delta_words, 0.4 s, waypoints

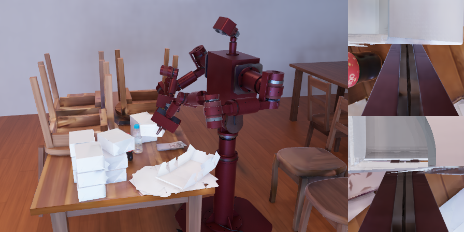R -52 727 1923, -23 94 -27, -97 -18 18, 0. L -85 728 1739, -41 82 41, 85 50 -16, 0. Camera 903, 0 34 94, 100 0 0

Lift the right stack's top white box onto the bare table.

R right 3 down 14 near 14 tipaway 1 cw 1 tipright 1 L left 1 down 13 near 13 tipnear 2 ccw 1 tipleft 1
